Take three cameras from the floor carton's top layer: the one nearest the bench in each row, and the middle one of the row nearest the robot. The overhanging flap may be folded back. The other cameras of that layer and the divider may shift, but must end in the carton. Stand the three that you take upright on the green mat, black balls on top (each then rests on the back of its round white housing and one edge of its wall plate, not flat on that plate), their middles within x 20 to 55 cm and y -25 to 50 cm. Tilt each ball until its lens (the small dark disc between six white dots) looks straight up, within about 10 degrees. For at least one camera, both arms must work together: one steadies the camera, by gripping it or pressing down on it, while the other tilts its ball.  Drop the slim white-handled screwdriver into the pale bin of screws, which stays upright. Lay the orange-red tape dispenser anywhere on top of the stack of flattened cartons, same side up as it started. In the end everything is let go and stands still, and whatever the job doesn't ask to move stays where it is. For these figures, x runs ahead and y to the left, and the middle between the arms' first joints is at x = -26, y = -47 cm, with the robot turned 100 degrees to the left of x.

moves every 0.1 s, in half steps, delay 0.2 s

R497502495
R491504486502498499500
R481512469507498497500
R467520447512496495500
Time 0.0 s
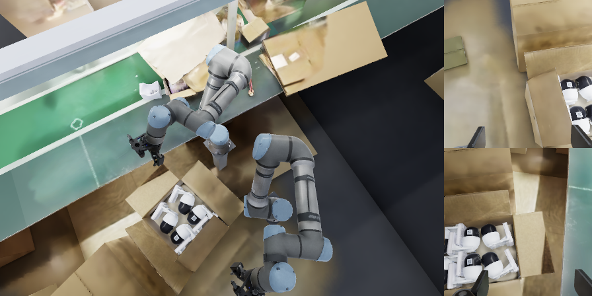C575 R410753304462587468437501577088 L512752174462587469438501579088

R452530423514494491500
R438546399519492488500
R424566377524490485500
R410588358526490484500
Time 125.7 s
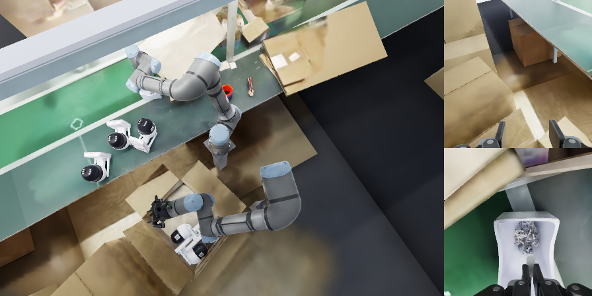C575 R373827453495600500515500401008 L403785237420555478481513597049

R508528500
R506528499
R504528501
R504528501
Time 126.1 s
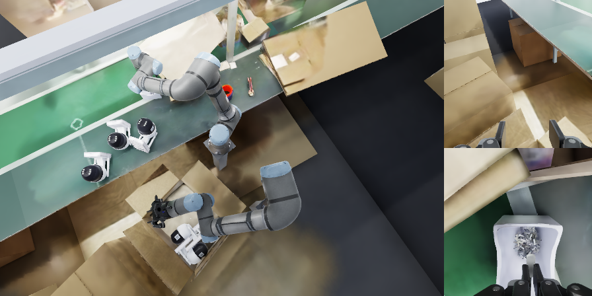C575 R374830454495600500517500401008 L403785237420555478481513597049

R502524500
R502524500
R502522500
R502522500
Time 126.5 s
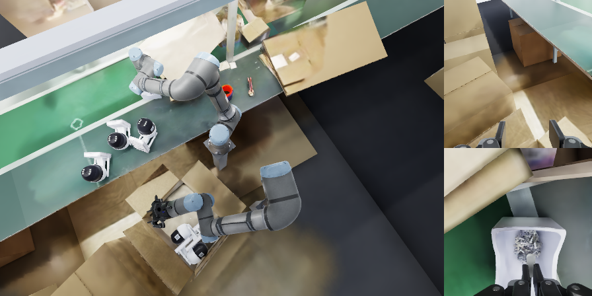C575 R374833454495600500517500401008 L403785237420555478481513597049

R502520500
R500518500
R500516500
R500512500
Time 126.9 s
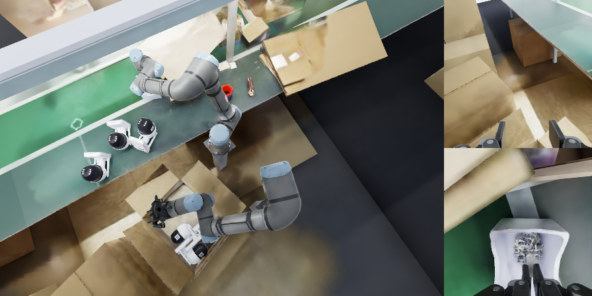C575 R374835454495600500517500401008 L403785237420555478481513597049

R500508498
R500504498498498500519
R500502498498498500519
R500502498498498500519
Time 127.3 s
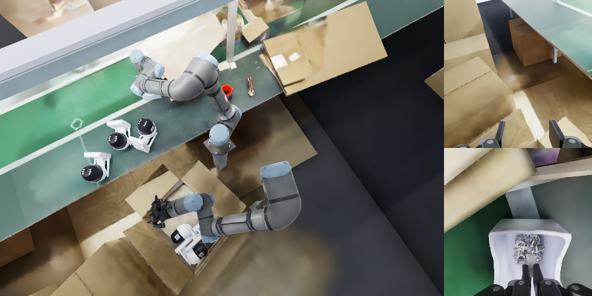C575 R374837454495600500517500402008 L403785237420555478481513597049

R502500500500500500519
R500498502500500500509
hold
R500490502500500500540
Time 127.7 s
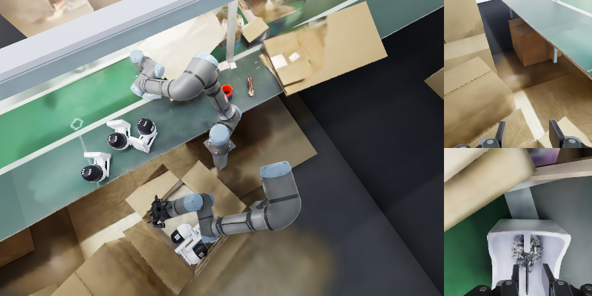C575 R375837453495600499518500402027 L403785237420555478481513597049

R500484500500500500540
R500478500500500500540
R500472500500500500540
R500474500501500502540
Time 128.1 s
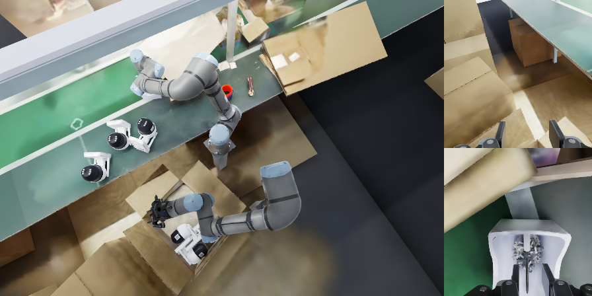C575 R375836454496600499518499402041 L403785237420555478481513597049

R500480500501500502532
R500488500501500502521
R500492500500500500521
R500496500500500500510
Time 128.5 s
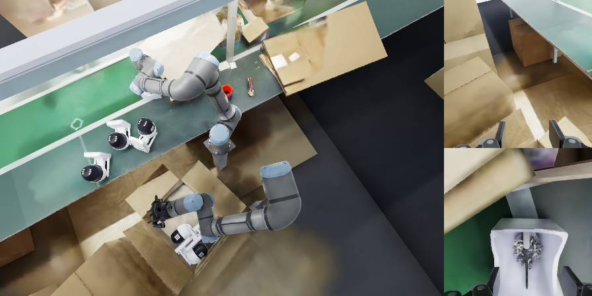C575 R375834454495600499518500402079 L403785237420555478481513597049

hold
hold
hold
hold
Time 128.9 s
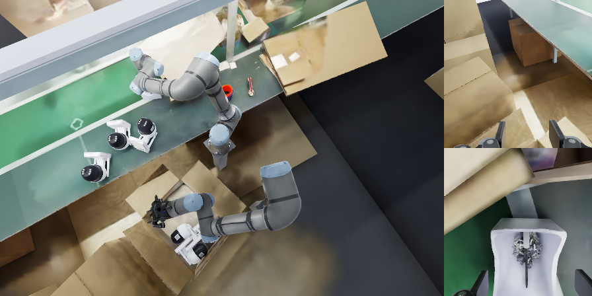C575 R375833454495600499518500402088 L403785237420555478481513597049

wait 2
R513456487
R552364453
R598280416
R591300421
R599314421
R573378443
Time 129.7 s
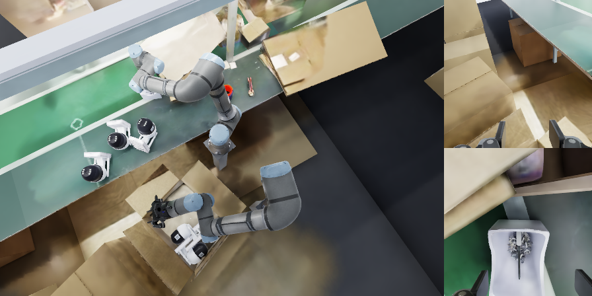C575 R381816448495600499518500402088 L403785237420555478481513597049

R548424462
R528460478
R515482489
R508494494
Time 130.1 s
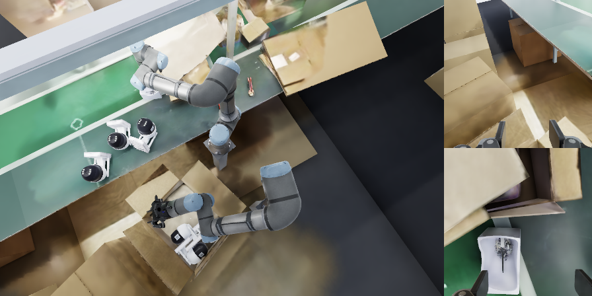C575 R389801442495600499518500402088 L403785237420555478481513597049

R503500497
hold
hold
R507502506500504500500
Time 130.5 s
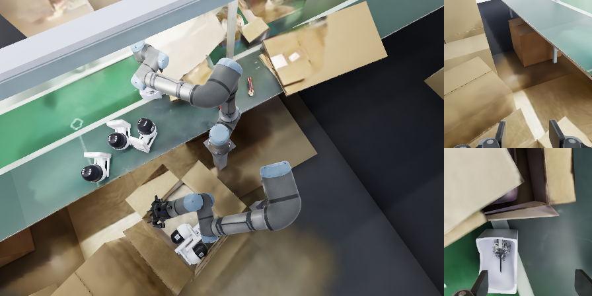C575 R390800441495600499518500402088 L403785237420555478481513597049

R532500520502514499500
R570496543507530497500
R618492567512550495500
R666488589514570491500
R713486600519588490500
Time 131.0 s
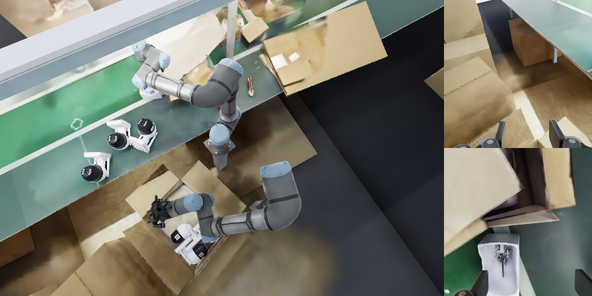C575 R395800444496600501511501401088 L403785237420555478481513597049

R757484604521604489500
R710486578518584492500
R734486572521594491500
R757486559525602489500
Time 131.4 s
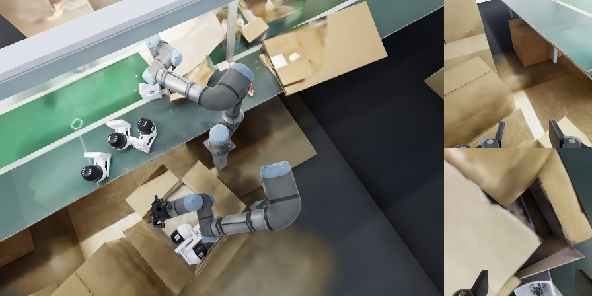C575 R420798456502600509474509404088 L403785237420555478481513597049

R710490543520584492500
R741490534523594491500
R760490520527602492500
R709492510520582492500
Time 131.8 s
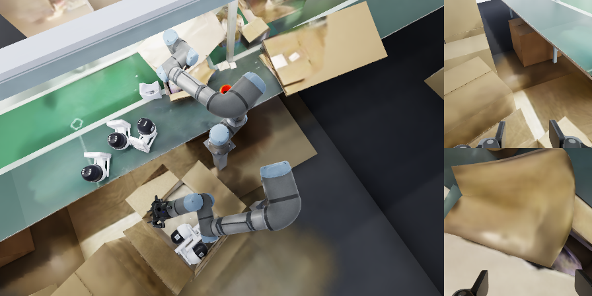C575 R448797462511598515441519421088 L403785237420555478481513597049

R730492499525590491500
R736492482527594492500
R748492468529598490500
R744494457531598491500
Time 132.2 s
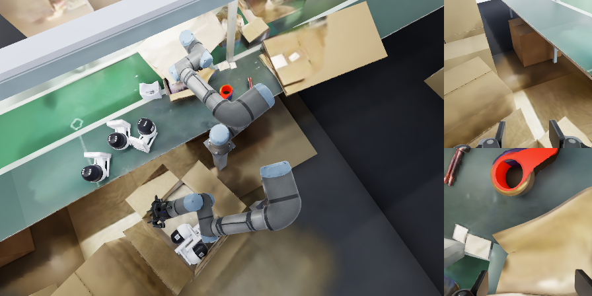C575 R475796463521596519417528451088 L403785237420555478481513597049

R722494450529590490500
R684496451525576491500
R635498460520556494500
R586498473514536495500
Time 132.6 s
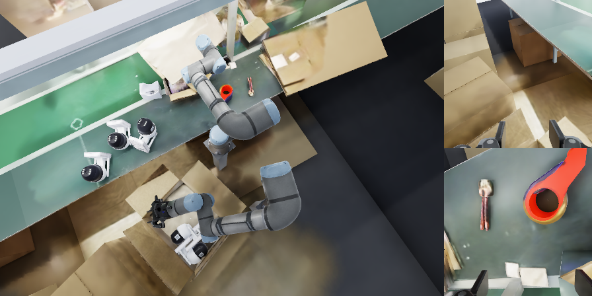C575 R504795458532592520407535490088 L403785237420555478481513597049

R551500483507520497500
R527500492504510499500
R513500497
R506500499
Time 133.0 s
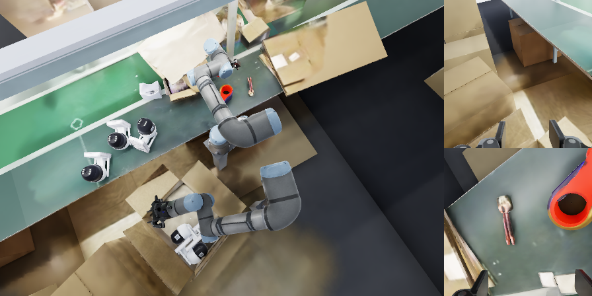C575 R514795455537591520407537505088 L403785237420555478481513597049

hold
hold
hold
hold
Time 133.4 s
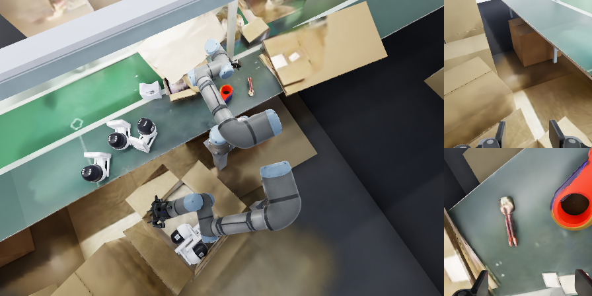C575 R515795455537591520407536507088 L403785237420555478481513597049

hold
R492520492497504505500
R470570468493514519500
R441632435489530538500
R415686400483544556500
R397714371478554567500
R417670392481544555500
R419652390480544551500
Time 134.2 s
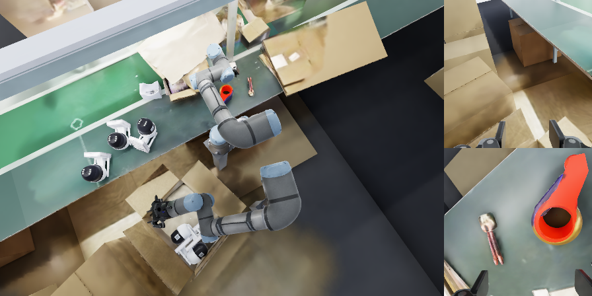C575 R507811447523597512404521518088 L403785237420555478481513597049

R437614411482534541500
R454578436487524528500
R471548458492516519500
R483526477496508509500
